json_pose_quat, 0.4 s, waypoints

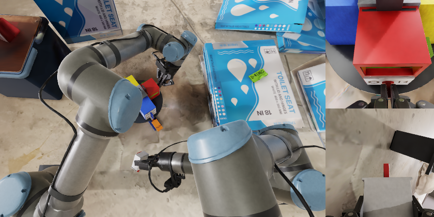R 94 94 192, 5 84 -55, -31 53 79, 60. L 502 15 113, -34 47 -82, 81 58 -1, 8. Camera 75 7 945, 33 -1 -94, -1 -100 1
{"right": {"position": [0.094, 0.094, 0.192], "rotation": [0.097, -0.127, 0.870, 0.466], "gripper": 0.060}, "left": {"position": [0.502, 0.015, 0.113], "rotation": [0.270, -0.437, -0.847, -0.135], "gripper": 0.008}}

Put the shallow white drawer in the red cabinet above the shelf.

{"right": {"position": [0.163, 0.091, 0.255], "rotation": [0.324, -0.170, 0.761, 0.536], "gripper": 0.019}, "left": {"position": [0.502, 0.014, 0.113], "rotation": [0.271, -0.437, -0.847, -0.136], "gripper": 0.000}}
